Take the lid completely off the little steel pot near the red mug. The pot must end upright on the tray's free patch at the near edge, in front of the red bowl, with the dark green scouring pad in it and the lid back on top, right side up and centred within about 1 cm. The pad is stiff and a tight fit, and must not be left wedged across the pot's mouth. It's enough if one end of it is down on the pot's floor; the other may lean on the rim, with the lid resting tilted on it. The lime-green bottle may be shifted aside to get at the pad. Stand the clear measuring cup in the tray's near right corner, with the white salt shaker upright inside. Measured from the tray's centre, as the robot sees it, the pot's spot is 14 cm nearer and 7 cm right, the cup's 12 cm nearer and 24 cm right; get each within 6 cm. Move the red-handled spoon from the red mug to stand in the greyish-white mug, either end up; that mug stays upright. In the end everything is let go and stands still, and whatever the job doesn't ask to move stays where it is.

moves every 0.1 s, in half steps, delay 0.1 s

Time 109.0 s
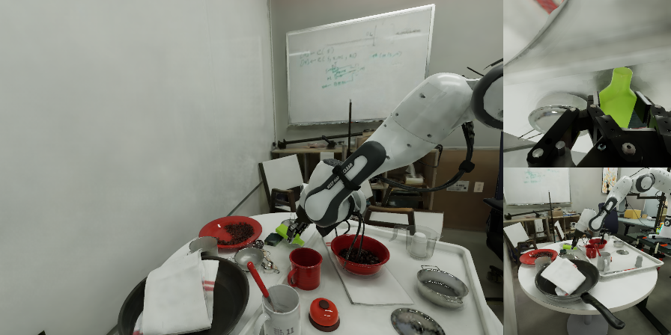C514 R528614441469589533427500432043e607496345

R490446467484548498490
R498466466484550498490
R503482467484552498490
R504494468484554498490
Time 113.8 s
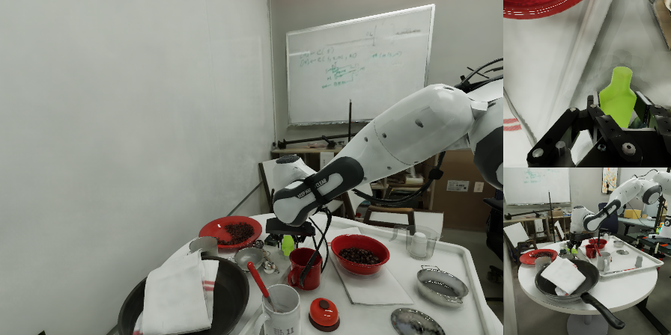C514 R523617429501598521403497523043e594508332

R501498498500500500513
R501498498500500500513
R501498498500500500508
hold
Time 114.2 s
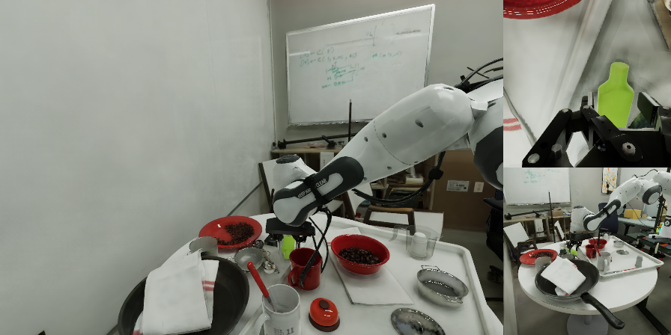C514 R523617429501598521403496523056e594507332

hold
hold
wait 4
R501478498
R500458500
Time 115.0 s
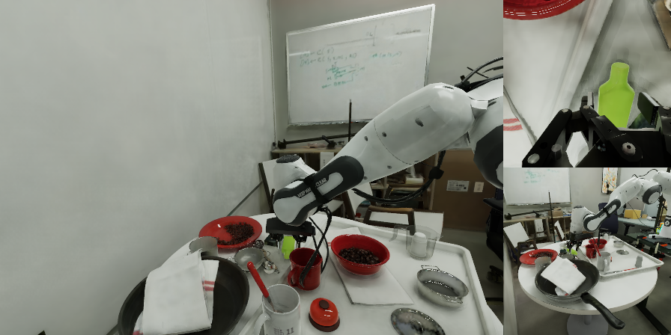C514 R523617429501598521403497523056e594507332

R496444505503488500500
R496438509506476502500
R495454514509464502500
R495472516513456502500
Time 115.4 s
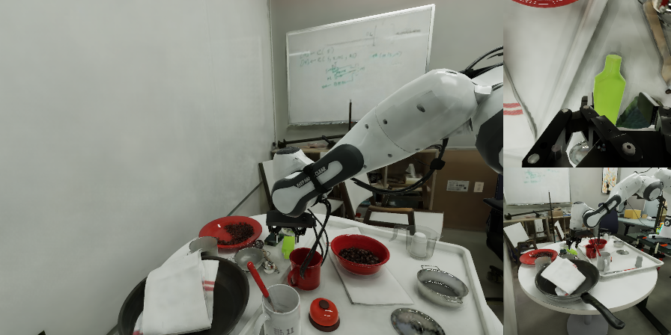C514 R522610429499598521401496516056e594502332

R496490519515452504526
R494500521516450502526
R495500526516448502524
R494498531518448503516
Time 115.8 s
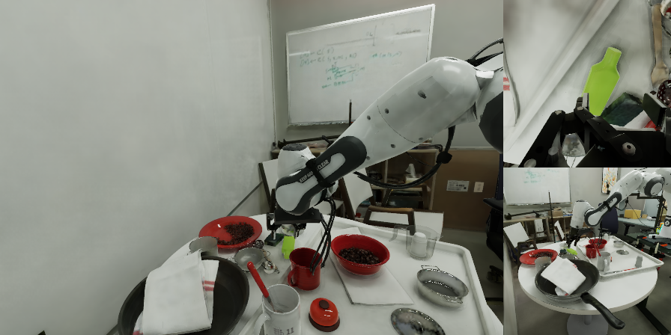C514 R520607430492596525401494492070e594497332

R493494532516448505507
R492492534516450505500
R492490534516450505500
R493490535516450505500
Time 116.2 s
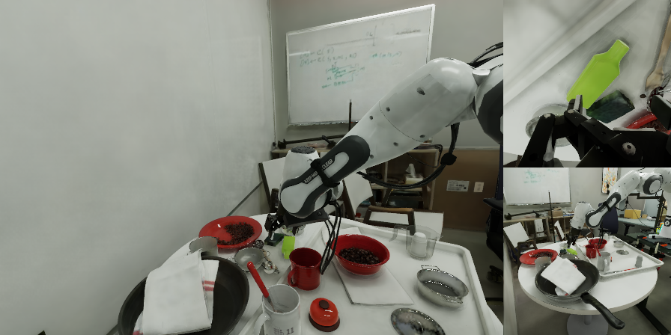C514 R518608433483595527406493466081e597496335

R493492535516450505500
R495492536518450506500
R495492539518450506500
R499494542518450506500
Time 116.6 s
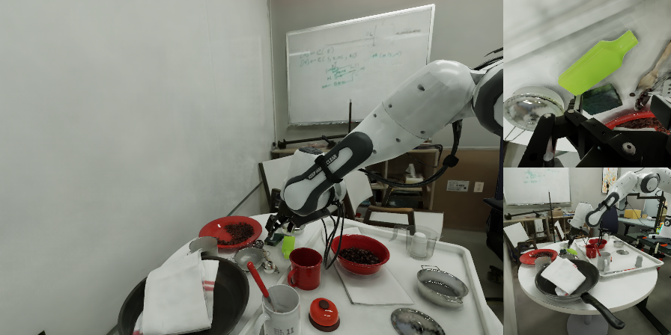C514 R515607434473592527419493442081e600496339

R500494543518452506500
R499494547518452506500
R500494550518454506500
R499496554518456506500
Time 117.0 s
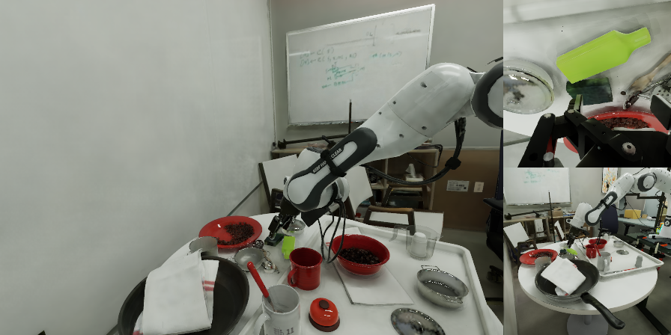C514 R514606435464590523438495422081e605496344

R502500554516470505500
R502506557516472505500
R503512555515472504500
R503516555514472505500
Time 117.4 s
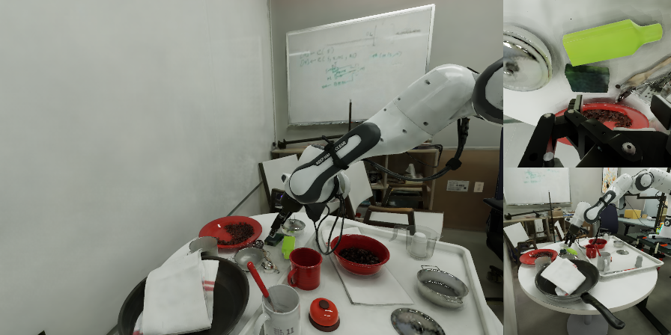C514 R512604436457588520456499410081e609497348

R509516557512476504500
R517518558510486503500
R521518556506496502500
R521518551
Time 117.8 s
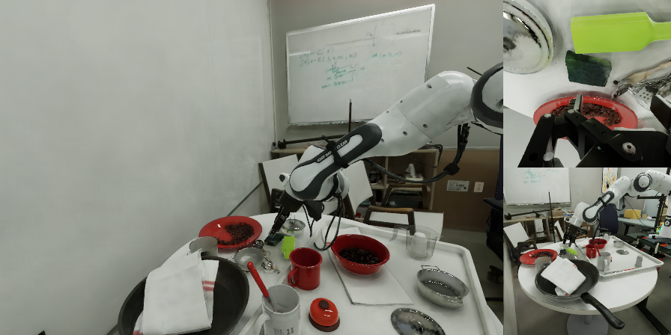C514 R510604437453587517469502405081e612500350

R521516548504504501500
R521516548504506501500
R522516547504506501500
R521514546504506501500
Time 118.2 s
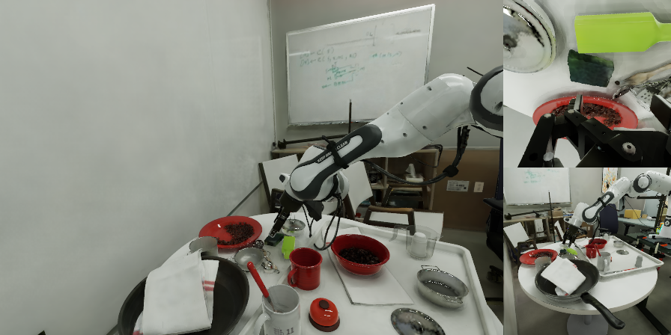C514 R510605438453586517470502405081e612502351

R513504540504506501500
R500490530503504502500
R491480518
R488480509
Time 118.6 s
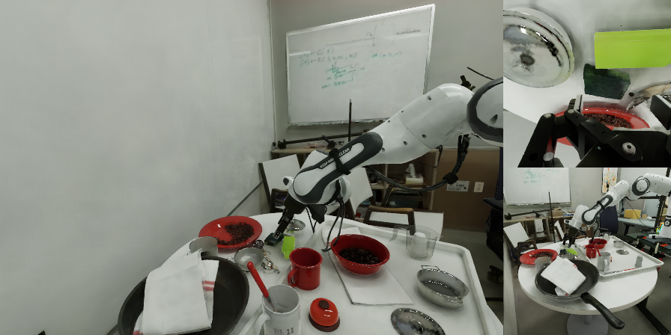C514 R514608443453586519469503405081e613506352

R492486501
R497494498
R501502496
R502502494
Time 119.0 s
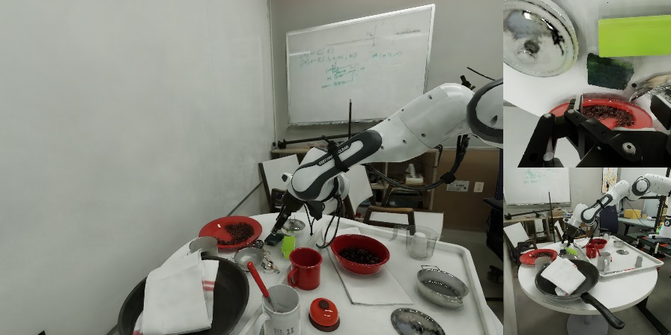C514 R512605444452586519468503405081e613506352

R504502495
R505502496
R505502496
R507502498
R506502499
R506502499
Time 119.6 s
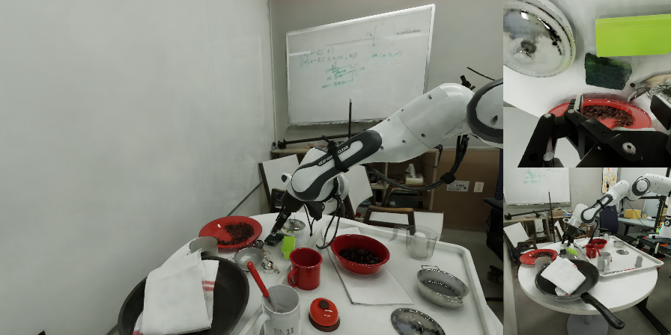C514 R512606444452586519468503405081e613506352

R504500501
hold
hold
hold
